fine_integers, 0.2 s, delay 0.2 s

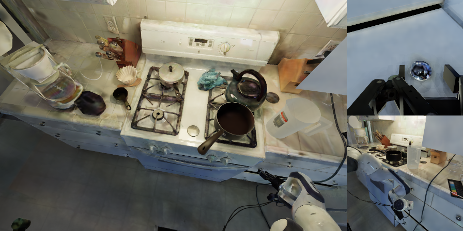R 600 -364 -347, 60 32 -73, -1 92 40, 58. Camera 331 209 804, 46 8 -89, 17 -99 0
60036,-36351,-34749,1555,24550,5119,5808

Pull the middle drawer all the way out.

60469,-36391,-35589,1592,24702,5051,5799
